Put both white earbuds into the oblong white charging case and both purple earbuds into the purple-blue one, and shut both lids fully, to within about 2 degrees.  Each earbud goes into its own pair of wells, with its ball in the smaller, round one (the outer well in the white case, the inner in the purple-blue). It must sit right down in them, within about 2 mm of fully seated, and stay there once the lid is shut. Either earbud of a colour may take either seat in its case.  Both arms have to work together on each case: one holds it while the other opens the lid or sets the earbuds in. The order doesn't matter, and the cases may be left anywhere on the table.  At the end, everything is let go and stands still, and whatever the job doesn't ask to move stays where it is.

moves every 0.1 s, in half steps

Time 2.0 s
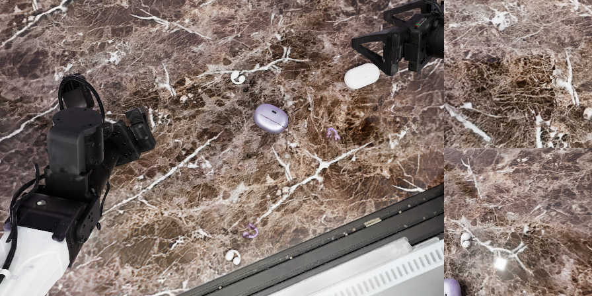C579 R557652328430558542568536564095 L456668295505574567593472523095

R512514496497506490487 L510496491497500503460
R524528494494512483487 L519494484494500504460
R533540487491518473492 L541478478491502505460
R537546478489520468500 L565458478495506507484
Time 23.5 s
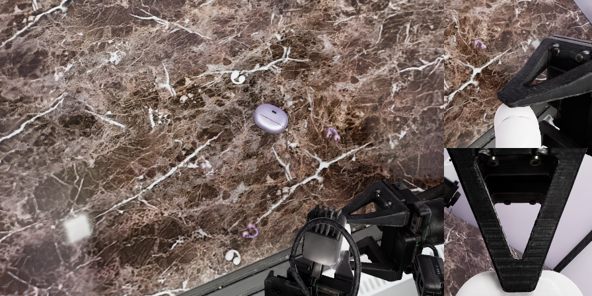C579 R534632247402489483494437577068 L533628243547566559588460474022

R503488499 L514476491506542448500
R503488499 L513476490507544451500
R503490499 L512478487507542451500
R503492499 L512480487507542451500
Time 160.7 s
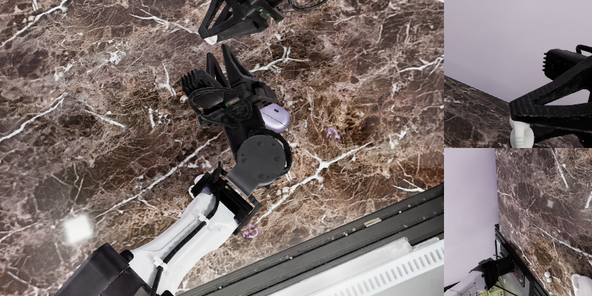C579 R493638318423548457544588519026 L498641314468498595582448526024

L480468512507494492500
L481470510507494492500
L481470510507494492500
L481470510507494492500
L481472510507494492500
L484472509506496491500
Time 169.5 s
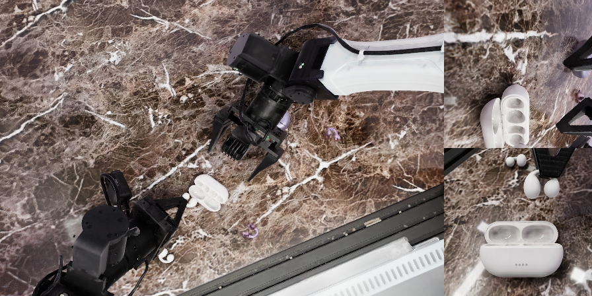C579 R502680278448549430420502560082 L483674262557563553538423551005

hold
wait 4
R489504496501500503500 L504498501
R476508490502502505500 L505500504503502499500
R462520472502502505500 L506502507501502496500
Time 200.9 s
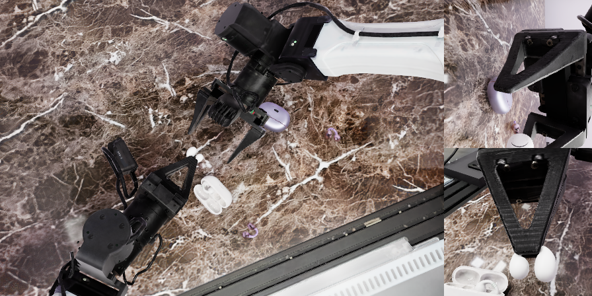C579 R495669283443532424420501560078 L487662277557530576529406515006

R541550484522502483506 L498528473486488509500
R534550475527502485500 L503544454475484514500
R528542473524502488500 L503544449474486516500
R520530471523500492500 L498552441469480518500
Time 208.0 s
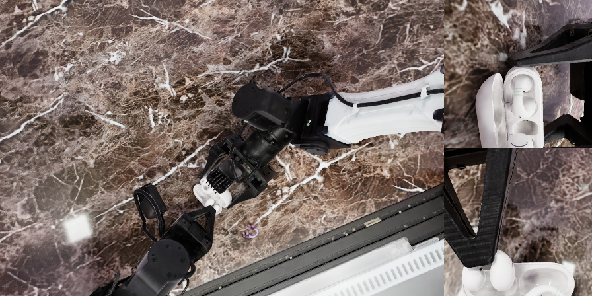C579 R496687266436549441433502574068 L494681258549561562548422540006

L507504509499494504500
L511496511502494501500
L512496509
L512494507
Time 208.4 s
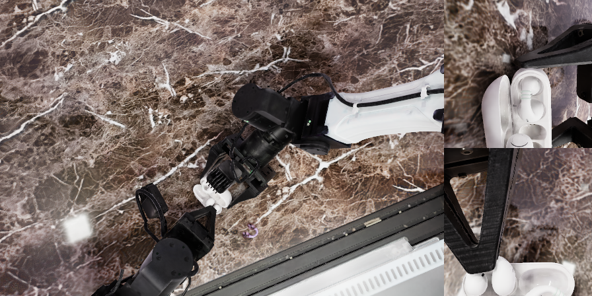C579 R496687266436549441433502574068 L495683258547562563549422540006

L510492506
L508490507
L508490507
L508490507
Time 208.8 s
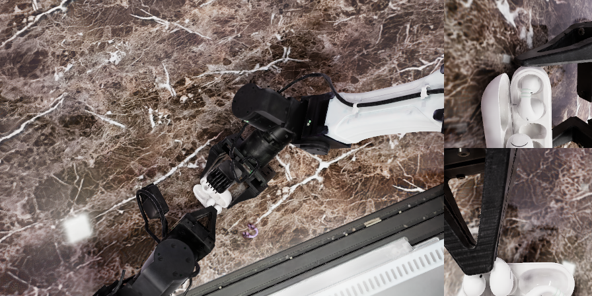C579 R496687266436549441433502574068 L495683258547562563549422540006

L508490507
L508492507
L505492509
L500498504
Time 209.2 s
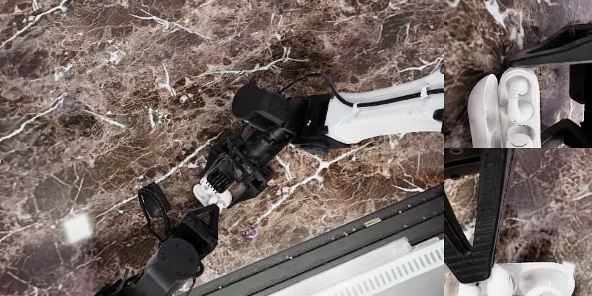C579 R496687266436549441433502574068 L496681259547561564547422540006

hold
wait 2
L501500503
L501496507503500499500
L504500506
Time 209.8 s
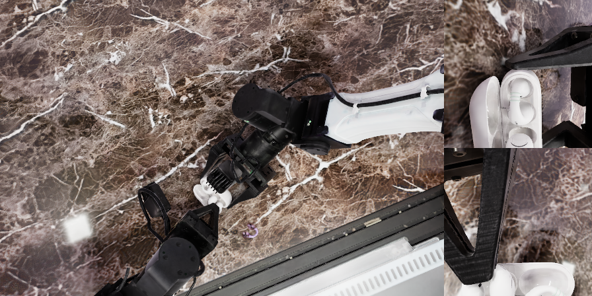C579 R496687266436549441433502574068 L496682259546562564548422541006

L508502507501502498500
L507500509
L507498509
L506500507501502498500
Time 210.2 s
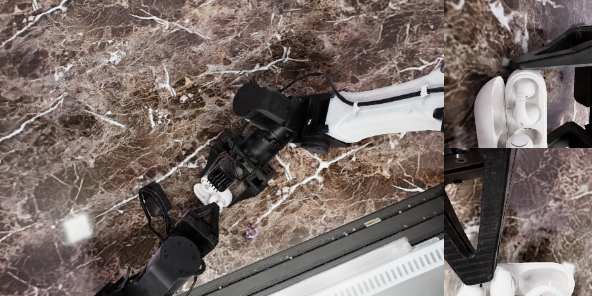C579 R496687267436548441433502574068 L496683260546562564548422541006

R500500496 L504500506
R500502496 L504500506
R500500496 L504500506
R500500496 L504498506
R500500496 L505500504
L505500504
L507500505
L505500504
L504500506
L505498504
L505498504
L505500504
L504500506
L504500506
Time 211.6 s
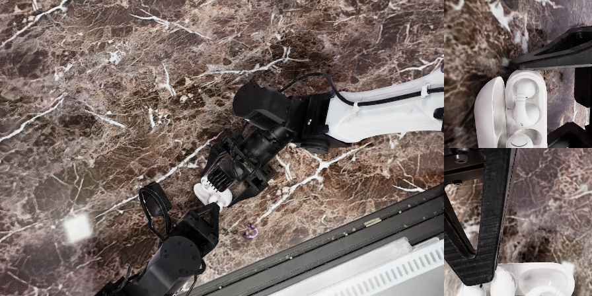C579 R496687267436549441433502575068 L496683260546562564548422541006

L505500504
L501500503500500500500
L496500500
L494498498497500501500
L495498496497502501500
L496496494
L495494496
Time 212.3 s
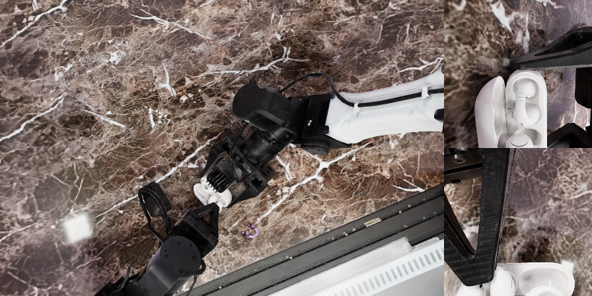C579 R496687267435549442434502575068 L496683259545562564548423541006

L496492499
L498490499501502498500
L499490502
L500490500
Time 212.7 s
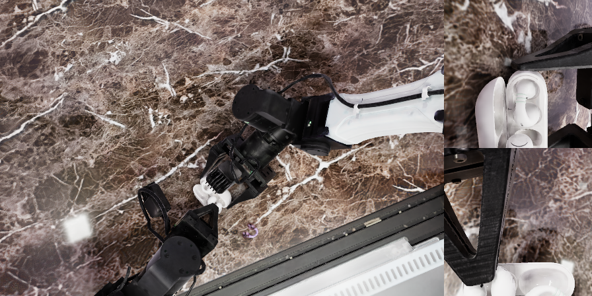C579 R496687266435549442434502575068 L496682259545563563548423542006

L500490500
L502490501
L499490502
L500490500
L503492499
L500496500
hold
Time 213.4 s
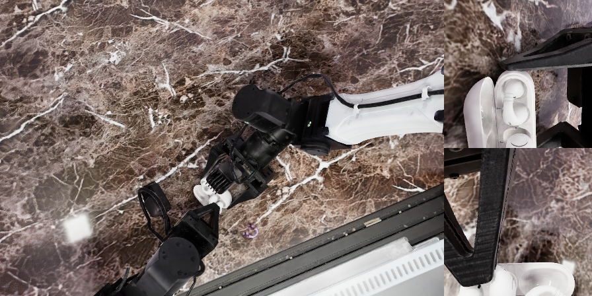C579 R496687266436549441434503575068 L496681259546561564547422541006

L498504499
L498504499
L498504499
R499502504
R499500504
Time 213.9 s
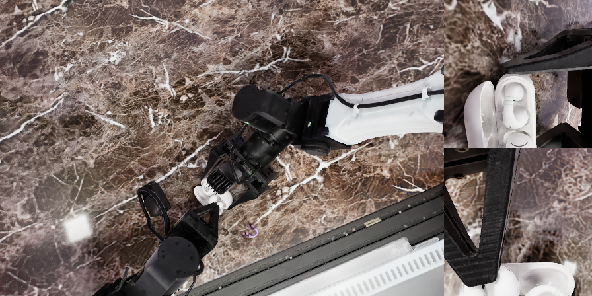C579 R496687266436549441433503574068 L496681259547562564547422541006

R499500504 L498504499
R499500504
R499500504
R499500504 L501502498
R499500504 L503500499501498498500
L501502496
L502504494
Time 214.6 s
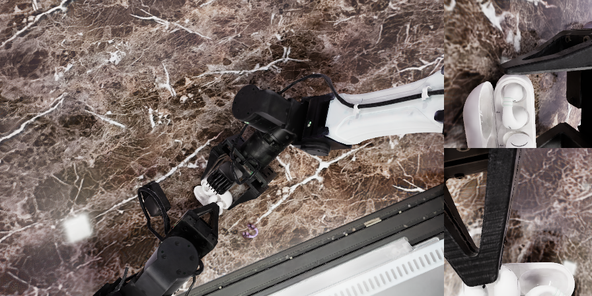C579 R496687266436549441433503574068 L496681259547561564547422540006

L502504494
L501504496498498499500
L505502498
L507504499
L508504501
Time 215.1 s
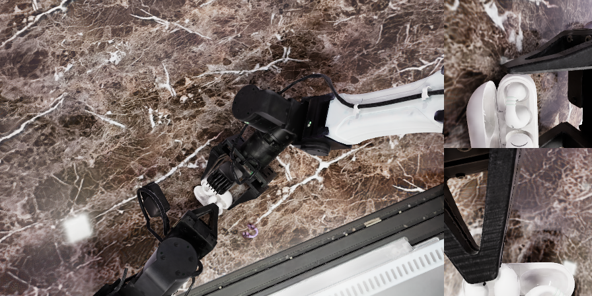C579 R496687266436549441433503574068 L496681259547561564547422540006

L512504503499500497500
L513502505
L515500506
L514498503
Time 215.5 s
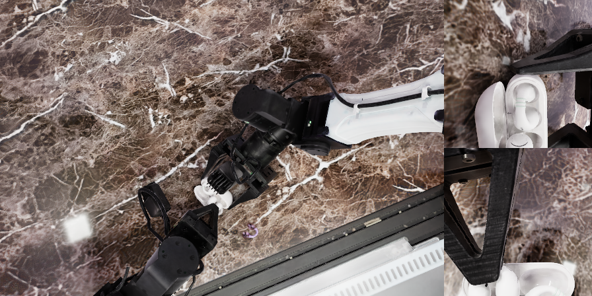C579 R496687266436549441433502574068 L496683259546562563548422541006

L512498503501500498500
L510498502
L511498500
L511498500
L511498500
L511498500
L511498500
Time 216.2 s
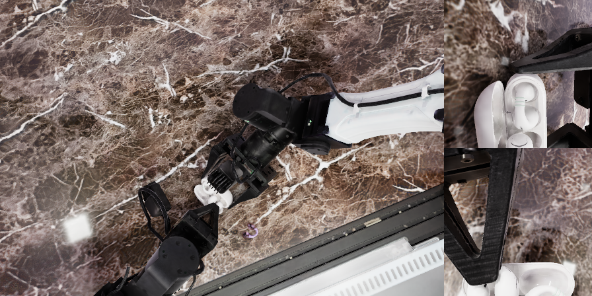C579 R496687266436549441433502574068 L496683259546562564548422541006

L511498500
L510498502
L508498501
L508498501
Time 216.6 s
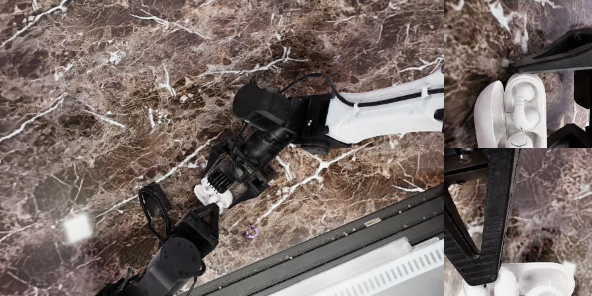C579 R496687266436549441433502574068 L496683259545562564548422540006

L508498501
L508498501
L508498501
L508498501
L508498501
L508498501
L508498501
L499500497497500501500
L490500494499500504500
L483498483494500504500
L474498473489502506500
L476500473490502504500
L482492480496500500500
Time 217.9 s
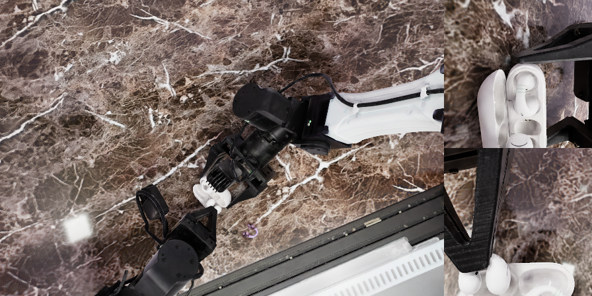C579 R496687266435548441434502575068 L495681258545563563549423541006

R503502499 L483492489498498499500
R503502499 L487492495501498498500
L494488500502498494500
L496490505504498495500
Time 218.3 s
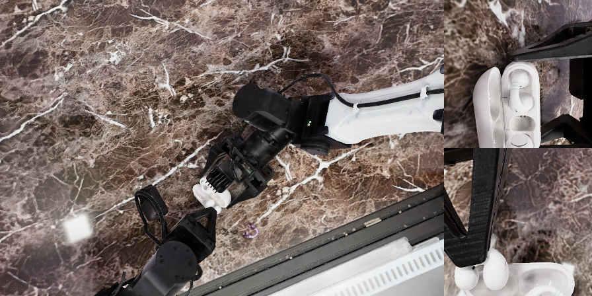C579 R496687266435548441434502575068 L495680258546563563549423541006

L498492506504498495500
L500494506504498495500
L500500506
L496504505501498498500
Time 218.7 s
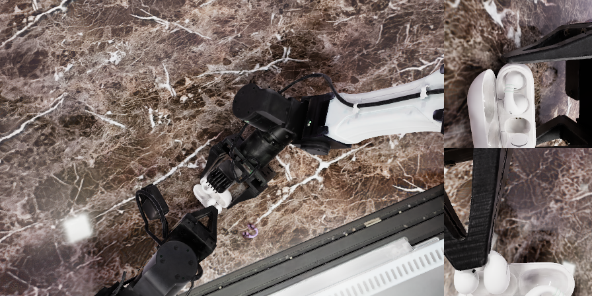C579 R496687266435548441433502575068 L495680258546562563548422541006

L493504501
L493500501
L493498501
L493500501
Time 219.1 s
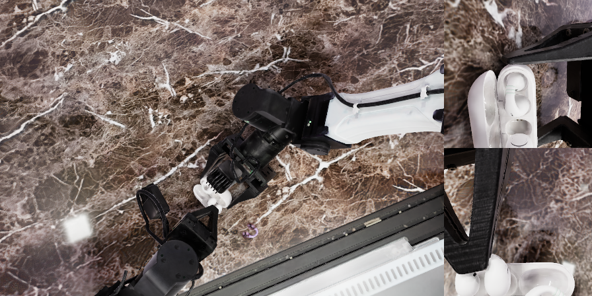C579 R496687266436549441433502575068 L496680258546562564548422541006

L492500499
L492502499
L492500499
L492500499
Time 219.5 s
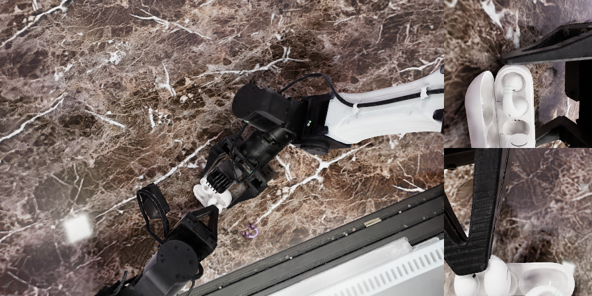C579 R496687266436549441433502574068 L496680258547561564548422540006

L492502499
L493502497
hold
L499496502
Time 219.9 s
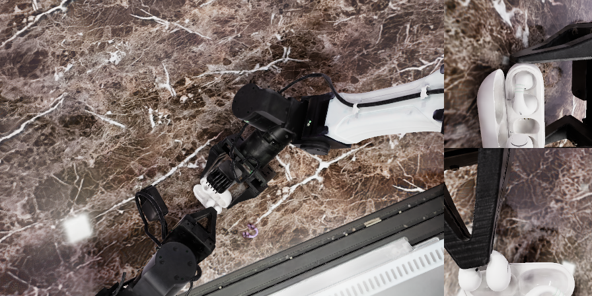C579 R496687266436549441433502574068 L495681258546562563548422541006

L501494503
L501494503
L501494503
L501496503
hold
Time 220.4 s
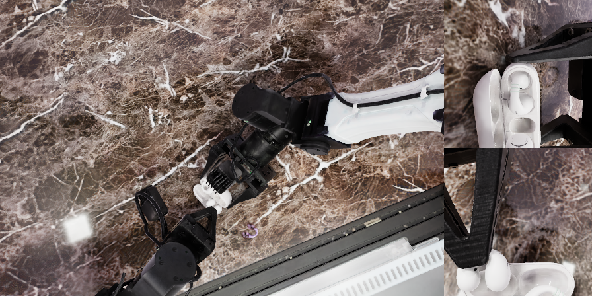C579 R496687266436549441433502574068 L495680258547561564547422540006

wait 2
L500498506504498501500
L502494512509496504500
L500496515512494507500
L500502517514492512500
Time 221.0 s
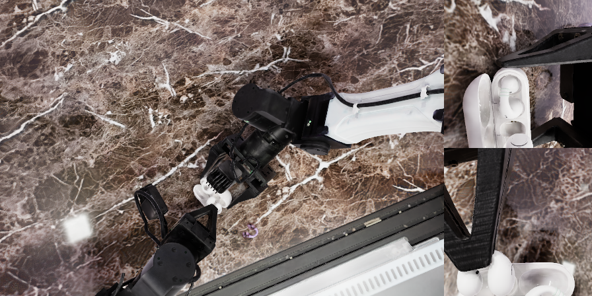C579 R496687266436549441433502574068 L495679259546559566546420539006

L499510513514492514500
L507514505511496515500
L509510499506500511500
L508508497503504510500
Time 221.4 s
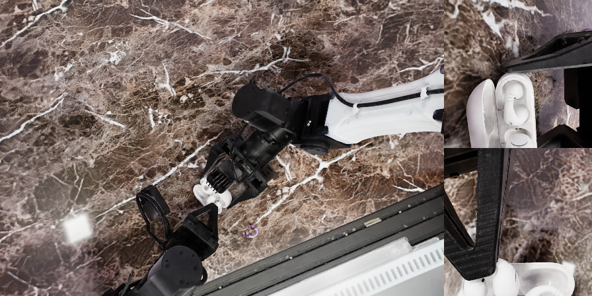C579 R496687266436549441433502574068 L495681259543559569548421538006

L505506498501504507500
L504506500501504507500
L504506500501504507500
L504506500501504507500
L504506500501504507500
L505506498501504507500
L505506498501502507500
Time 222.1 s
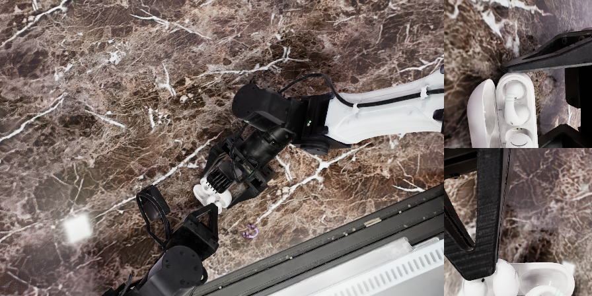C579 R496687266436549441433502574068 L495681259543559568549421537006

L504504500501502507500
L504502501
L500498504
hold
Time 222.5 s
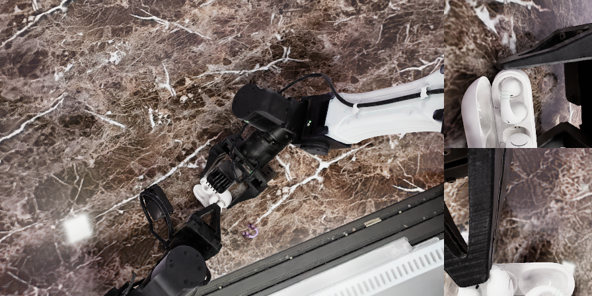C579 R496687266436549441433502574068 L496681259543559568551422536006

L496504499
L498504499
hold
hold
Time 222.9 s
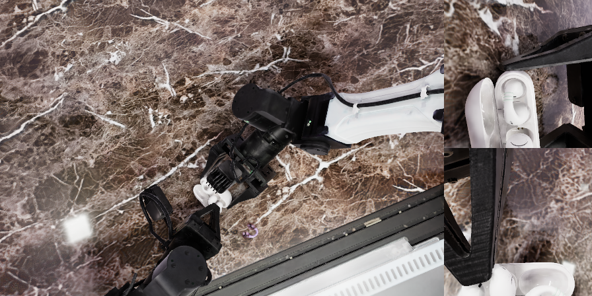C579 R496687266436549441433502574068 L496682259542560568552422536006

L501500503
L503498503501500498500
L506500507
L507500509501500496500
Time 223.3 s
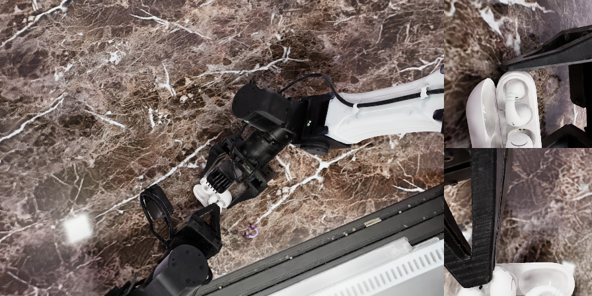C579 R496687266436549441433502574068 L496682259541560568552423537006

L507500509
L506500507501498496500
L500500504
L499502502
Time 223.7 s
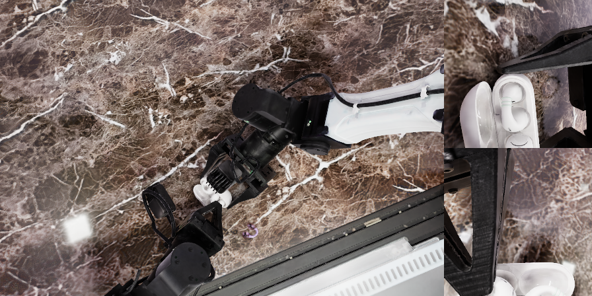C579 R496687266436549441433502574068 L497682260541560569552422536006

hold
hold
hold
hold
L501500503
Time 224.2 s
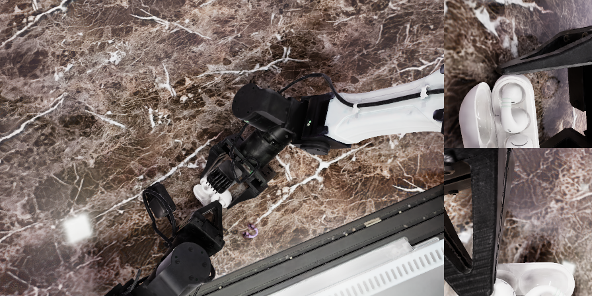C579 R496687266436549441433502574068 L497683260542560569552422536006

L504500506
L506502507
L508502507
L505504504
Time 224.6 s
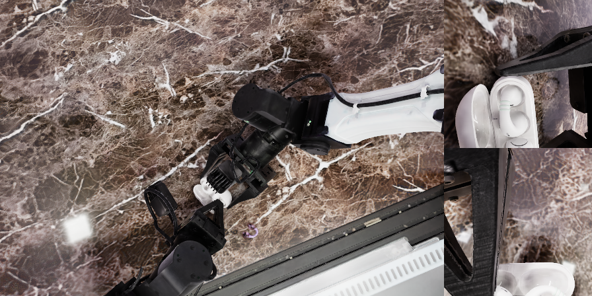C579 R496687266436549441433502574068 L498683261542559569551422536006

L501504503
hold
hold
L500502500498500499514
